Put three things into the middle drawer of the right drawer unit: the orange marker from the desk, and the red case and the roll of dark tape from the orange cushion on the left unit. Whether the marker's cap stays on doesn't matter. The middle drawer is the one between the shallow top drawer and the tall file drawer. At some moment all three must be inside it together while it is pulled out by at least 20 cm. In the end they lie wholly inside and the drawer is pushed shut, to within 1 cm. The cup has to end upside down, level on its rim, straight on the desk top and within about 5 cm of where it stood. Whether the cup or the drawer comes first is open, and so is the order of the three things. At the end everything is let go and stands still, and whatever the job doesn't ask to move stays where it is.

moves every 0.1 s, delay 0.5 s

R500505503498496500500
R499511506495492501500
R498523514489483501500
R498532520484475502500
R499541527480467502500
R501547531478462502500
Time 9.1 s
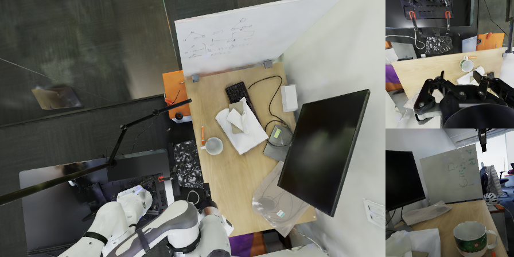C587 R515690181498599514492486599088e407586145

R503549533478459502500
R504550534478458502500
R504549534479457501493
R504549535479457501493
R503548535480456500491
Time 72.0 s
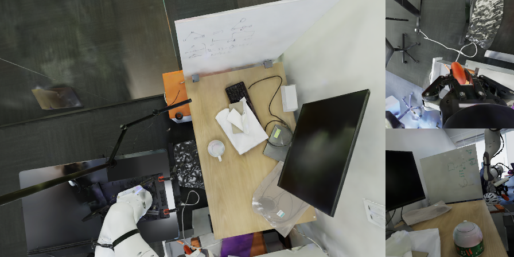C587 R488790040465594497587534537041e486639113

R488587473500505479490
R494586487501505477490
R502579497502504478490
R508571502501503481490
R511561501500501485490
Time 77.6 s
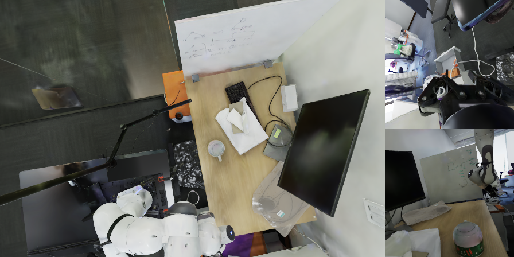C587 R506770074451565442499566575065e490634166

R502477594498461512508
R498479595498461511500e443468525
R493482595498461510500
R490484595498461510500
R485485594498461510500
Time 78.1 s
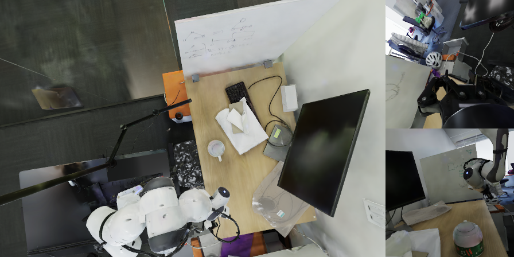C587 R520762108479557420452565559068e475627189

R482486594498461509500
R477487593497460509506
R474488593497460508506
R467491591496460508508
R463493589496460508500e460478493
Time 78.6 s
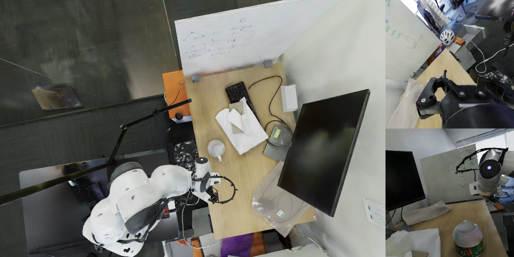C587 R525758144519552417422559519074e455621204

R457498586494460508506e464483494
R455502583493460507500
R455509580492461506505
R456516579490461505500
R461526579489461504500
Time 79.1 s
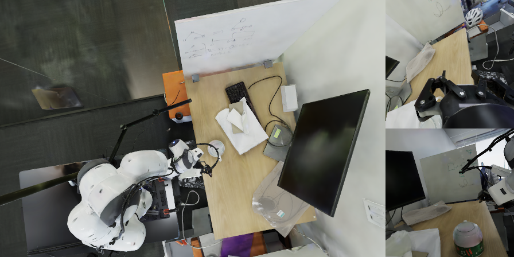C587 R522756182557551436420552470082e436617209

R466536580488461503500
R469547578486461502500
R470554577485461501500e482551529
R467559575484460499500e481556528
R464560573484459497500
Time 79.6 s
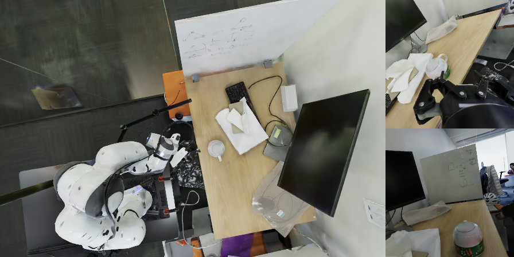C587 R505761219580553472447540425087e422619213

R463554566485461495500
R461548561486462493500
R463540552488466491500
R465533546490469491500
R469528540491472491500
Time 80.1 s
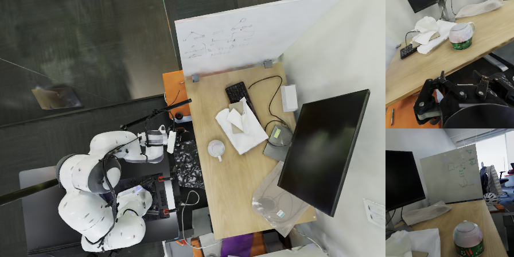C587 R494777246585553504487528405087e414631220

R472526537492474491500
R475525535493476491500
R476526535493477491500e493532503
R483528534494480492500e499533503
R489529533495483492500
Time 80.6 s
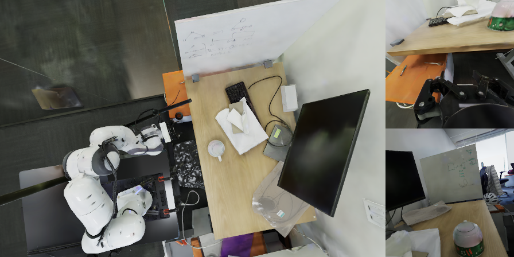C587 R480794266579551534531515406087e405648225

R499524527496488494500
R504519521497492495500
R506511513498496496500
R507505509498498496500
R506500506498499497500
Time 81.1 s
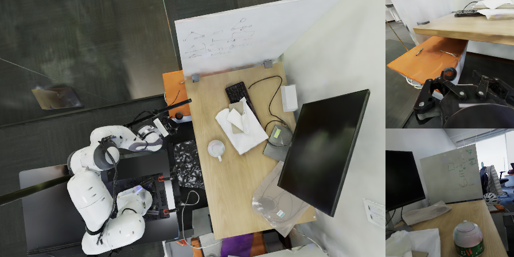C587 R470804279569549553558506419087e400660226

R505498504498499497500
R505497503498500497500
R505497502498500497500
R504498501
R503498500
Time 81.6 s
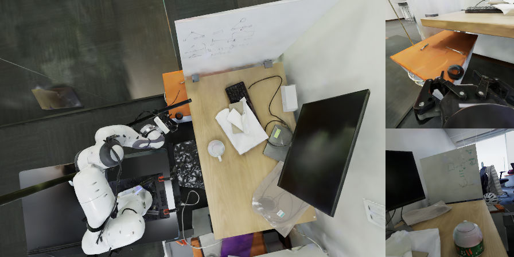C587 R469810284566548558565503424087e401667227

R501499499
hold
R498499499
R499499499
hold
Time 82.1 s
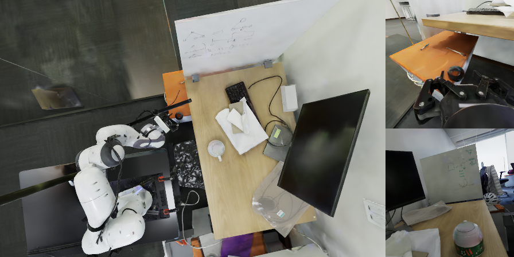C587 R471810285566547558566500425087e401668227

hold
hold
hold
R503504502
R505509505
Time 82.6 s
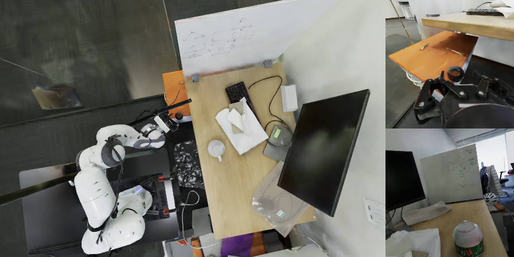C587 R471810285567547558566500425087e402668227

R509517509
R512524511
R512528511
R511530510
R508528508
R504524507e515522500
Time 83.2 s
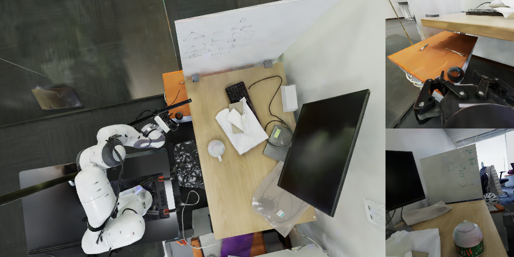C587 R471810286567547557565500424087e403668227

R501519505e511515500
R499514503
R499510502
R498508501
R497508501500498501460
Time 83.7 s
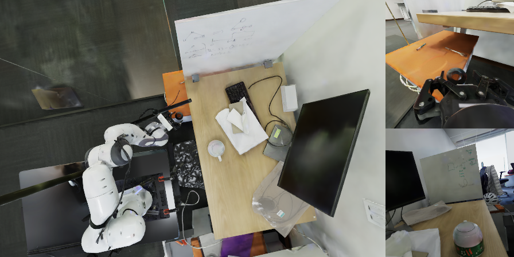C587 R476815289568546557564500424087e408674227

R497508500500498501460
R498507500500498500460
R498506500500498500460
R499504501500498500460
R498503501500498501460
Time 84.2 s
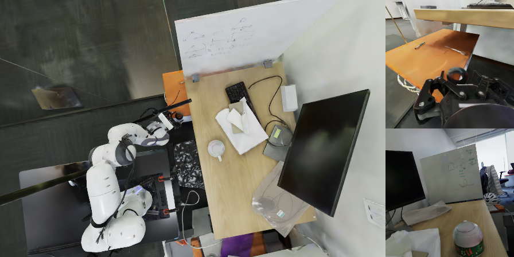C587 R477818290568547556564500423086e410676227

R498503501500498501460
R498503501500499501460
R499503500
R499503500
R499503500
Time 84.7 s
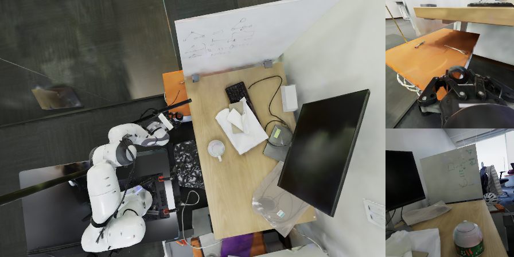C587 R476819290568546557564500423064e410677227

R499503500
R499503499
R499503499
R499503499
R499503499
R499503499
R499503499
R499503499
R499503499
R499503499
R499503499
R499503499
R499503499
R499503499
R501494501501498500490
R503485504502497499490
R506471507504495497490
R509457509506494495490
R510447494507501496490
R509441478508509498490e488448501
R507439462509517500490e490440500
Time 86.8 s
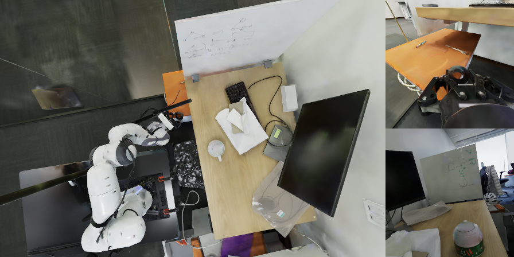C587 R477819291567546559566499425064e410677227

R507438450509524502490
R506439443510528503490
R506439439510530503490
R507437436511532503490
R509436432511533503490
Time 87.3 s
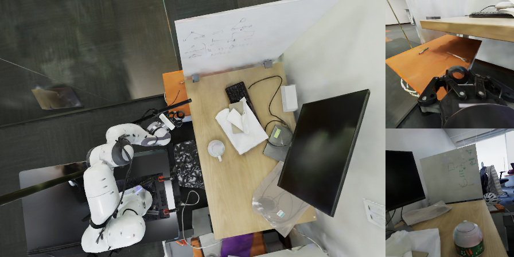C587 R480809291568541561566502425064e408671227

R513431427512536504490
R517427421513539505490
R523423418513540505490
R528420416514541505490
R534420413514542505490
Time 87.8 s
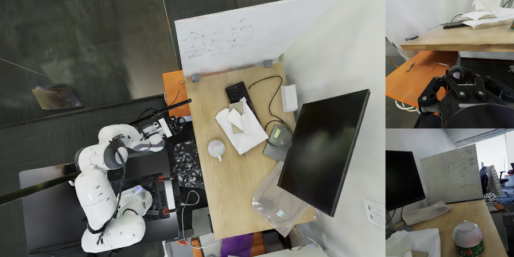C587 R483797275582539542540513409064e408658227

R539420411514542505490e545414458
R542426407513542504490e546422455
R542432404512542503490
R540444399511543501490
R535455397510543500490
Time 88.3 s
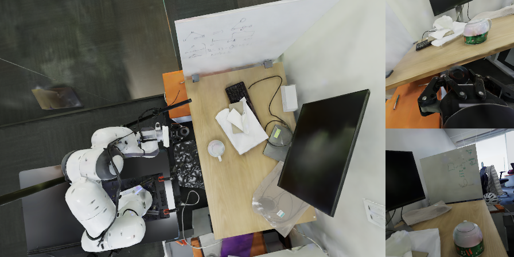C587 R491779253591540509497530405064e412639223

R529469394508543499490
R524478393507542498490
R518486392506542497490
R513491393507543496490
R506495393507543495490
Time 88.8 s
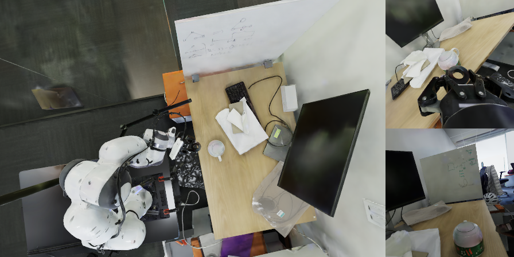C587 R511759223586543471452544424064e428620213

R502498393507543494490e541495477
R496501393508543493490e542497475
R492503394508544493490
R487503396509544492490
R484504399509544491490
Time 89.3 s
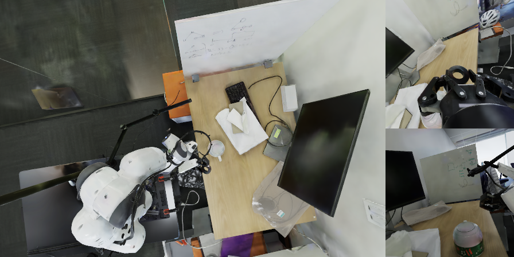C587 R524753187564542435425552460064e442616206

R480505401509544491490
R476506403508544490490
R472508405508544490490
R468509408507545490490
R464511410507545490490
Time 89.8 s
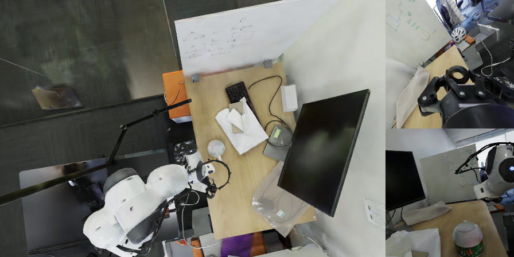C587 R526755147528545415421561506064e458617198

R461513413506545490490
R457516416505544490490
R454519419505544491490
R451523422505543491490
R450526424505543492490
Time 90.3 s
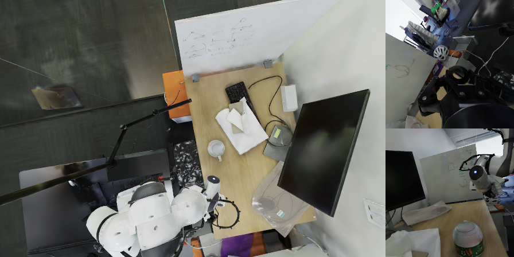C587 R519758110487551415444567549064e474620184

R449530427505541492490
R450534430505540491490
R451541436505538490490
R452546439506537489490
R455552442506535487490
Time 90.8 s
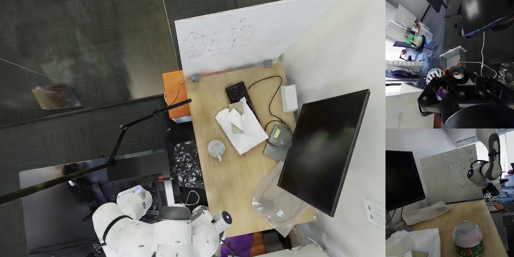C587 R504765076453559434488570571064e487626162

R458556444506533486490
R462561446506531483490
R466565447506529481490
R473571450505527478490
R478574452504526475490
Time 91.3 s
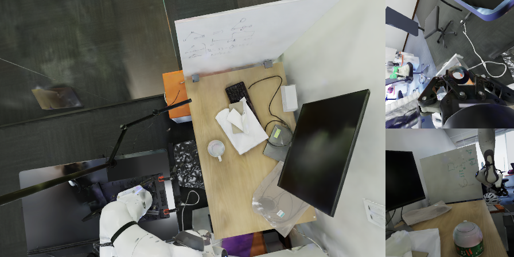C587 R485778047437568463532566568064e492638133

R489577458503524470490
R498578463501523466490
R510574472499520465490
R518570479498517465490
R523564488497512469490
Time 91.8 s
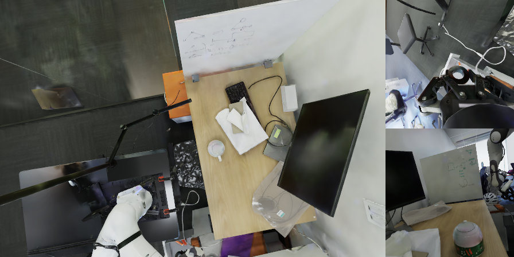C587 R470802025445583488568553551064e484654102

R526561493497509473490
R522554496498506480490
R519549497498504486490
R515541496499503491490
R513534496499501494490
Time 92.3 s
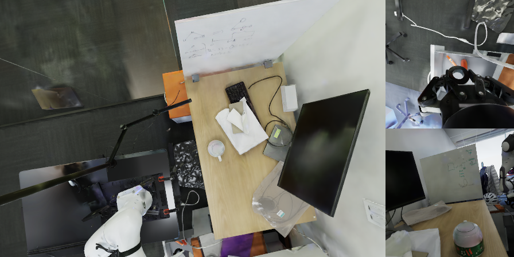C587 R468831013481598495594519529064e463673079

R511525496499500496490
R509518496500500497490
R506510497
R505504498
R504501499
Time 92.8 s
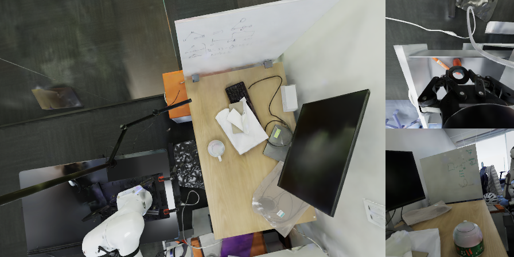C587 R473850012502600493598500522064e449691076

R504499500
R503498502503500499516
R502499503503499499516
R501499503502499500516
R500499503502500500510
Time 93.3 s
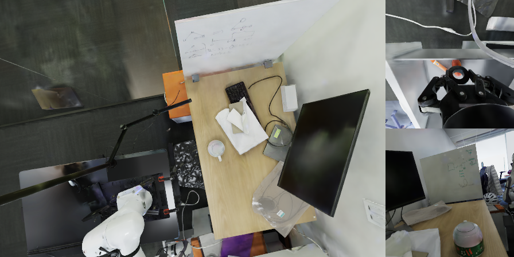C587 R474856011504599490598498521064e448700079

R499499503
R500499502
hold
hold
hold
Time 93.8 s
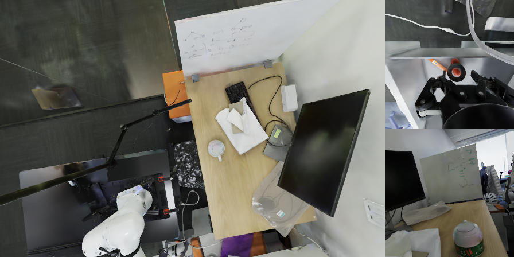C587 R475856011505600491598497522079e447701079

hold
hold
hold
hold
hold
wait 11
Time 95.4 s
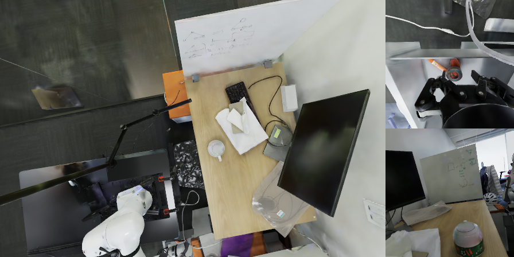C587 R475856011505600493598497521080e447701079

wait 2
R498490500499499499500
R497481500
R494464500498497496500
R491451500497495494500
R481449503496493490483
R471451506496491488482
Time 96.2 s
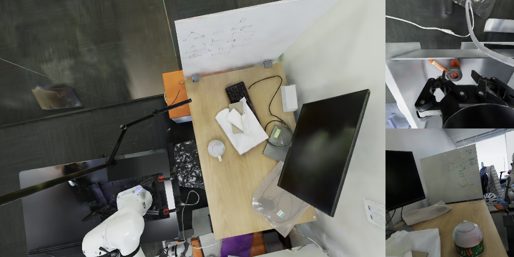C587 R475856011505600493598497521080e447698077

R464460509495489487467
R460468509494488486478
R460474508493488485469
R463478507492489485479
R465481504492489484469
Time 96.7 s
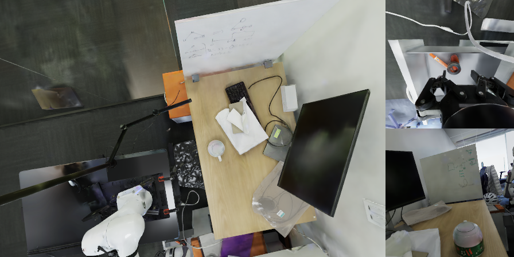C587 R473845010511599490597492524073e442688072

R465483502491490485475
R465488500491490485475
R465494501491490485485
R464501501492490484488
R462505500491491484495
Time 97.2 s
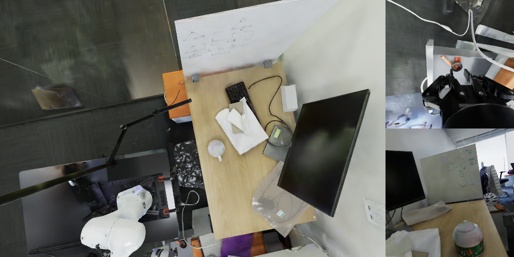C587 R458835013530595488590477537035e411680067

R461509499491492484500e440545556
R460514497491493485500e455545553
R464517495492494487500
R467519493492495488500
R474524492493496490500
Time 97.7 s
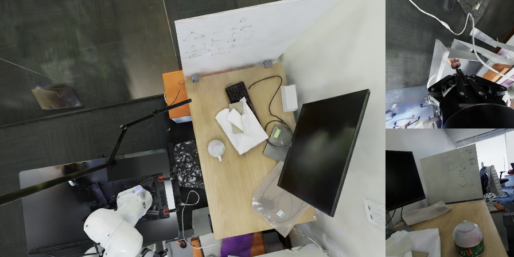C587 R444829016548586486578464551002e379683078

R479529493494497492500
R489534492496498495500
R495538493497498498500
R499543494
R501544495499498503500
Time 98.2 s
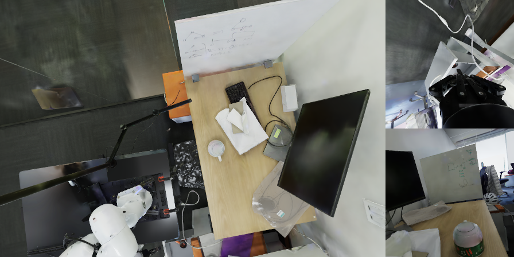C587 R430830020565575486565455561000e361693094

R503543496499499504500
R504540496499499504500
R506532498499499504500
R508525499499499503500
R511519501
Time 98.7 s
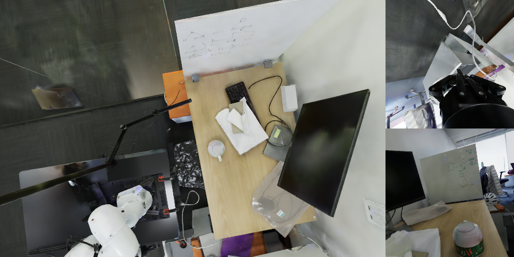C587 R429837020572568484559452564000e366695091

R514517505
R522517507e522509492
R530516509e524508491
R543516513500500503500
R552516516500499504500
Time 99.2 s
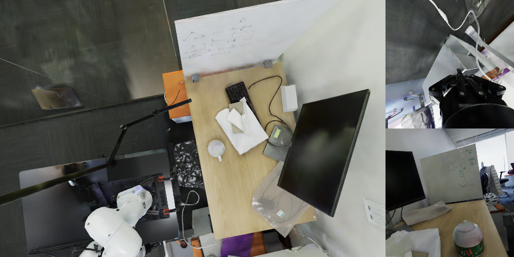C587 R434844019571569485560453565000e377696082

R559515518500499504500
R561514519500499503500
R561514519500500503500
R559514519500500504500
R557514519499500504500
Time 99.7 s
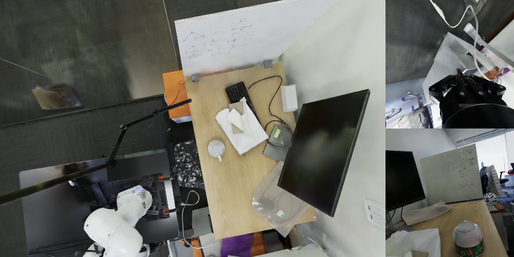C587 R446844021572568484559452565000e384697079

R555514518499499504500
R550515515499499504500
R546515513499499504500
R539515510499500504500
R533515509499500504500
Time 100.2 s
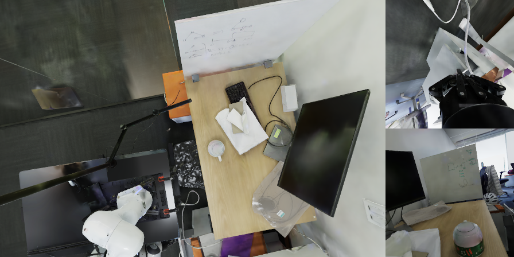C587 R468844026572568484559452565000e396697074

R525516506499500504500
R519516505499500504500e537506502
R512516503499500504500e534505503
R508515502499499503500
R505512500
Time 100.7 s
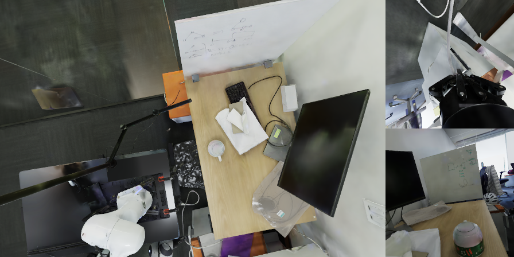C587 R489844032572568485559452565000e410697071

R505510500
R505509501
R505509501
R505509501
R505509501
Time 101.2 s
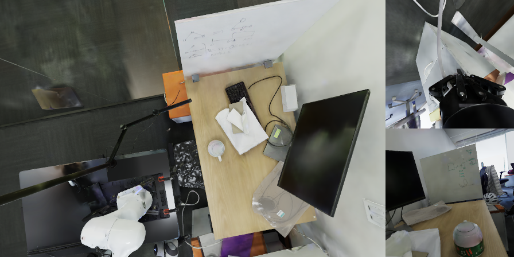C587 R495845034570570485561453565000e419696071

R505508501
R505508501
R505507502
R505506502
R505504502
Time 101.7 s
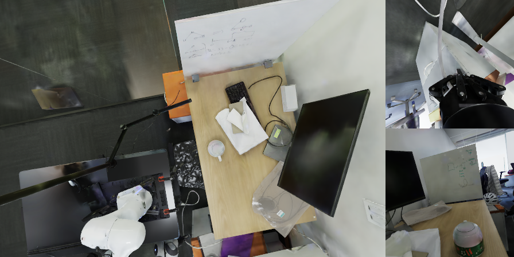C587 R495846033570570485560454565000e420696071

R505503503
R504503503
R504503503
R504503503
R504503503
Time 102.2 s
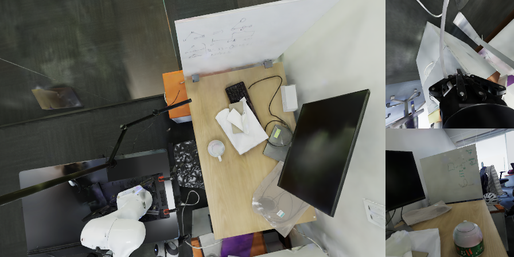C587 R495847033569570485560455566000e422697071

R504502503
R504502503
R504502503
R504502503
R496498502
R488494501
R478486499501501499514
R469478497501501500513e487468488
R465471496501501500530e486459486
R464467496501500501520
R464466497501499502537
R465466499501499503529
R465467500502500502539
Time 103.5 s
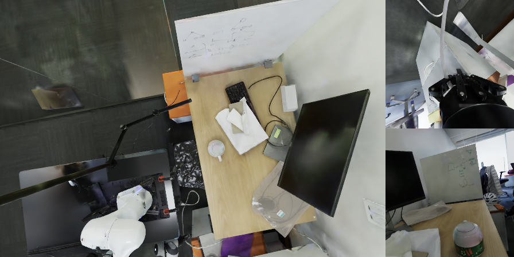C587 R495847033570570484560455566007e422696071

R464467501502501502529e483457491
R465471502502502502530e485461493
R467474503502502502521
R472481504502501502512
R476487505
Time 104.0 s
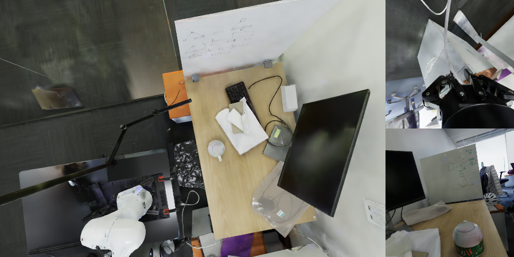C587 R489838030571569484559455567044e420686068

R478491505
R479494505502501502500
R479495504502501502500
R482494502
R487495501
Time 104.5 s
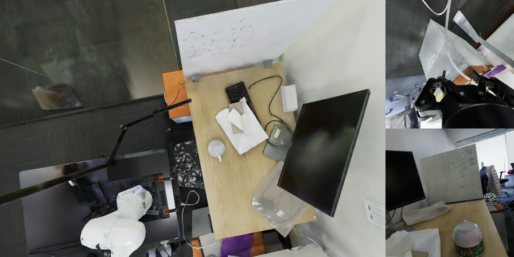C587 R485831028571569484559455567079e418678066

R494496501
R499499502
R503501502
R504502501
R503503500
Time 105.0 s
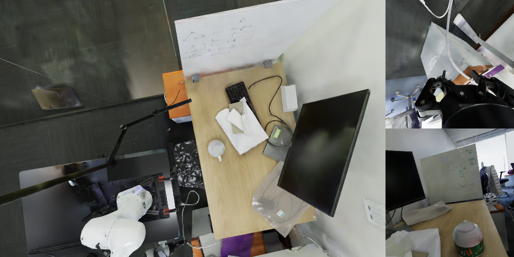C587 R480829029570570484560455565079e417675066

R502503500
R501503499
R501503499
R501504499
R500503499
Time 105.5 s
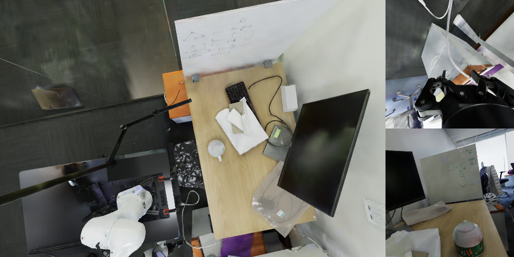C587 R479828030570570484560454565079e415674065

R500503498
R500503498
R500503497
R500503498
R500503499
